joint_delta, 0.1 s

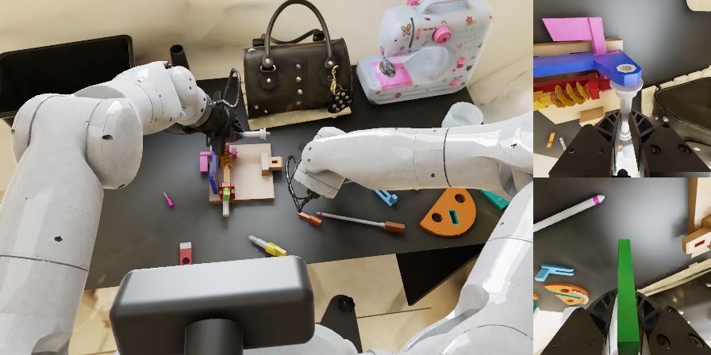R joints 6 -48 -38 -106 -30 27 60, 487 -218 95, 52 -24 -82, 57 82 12, 10. L joints -10 -99 88 -49 68 18 36, 586 -10 79, 21 -50 -84, 97 -2 26, 14. Camera 0 -27 856, 51 -4 -86, -7 -100 0

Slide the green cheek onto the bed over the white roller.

R481449465525421450439490 L500500500500500500500486
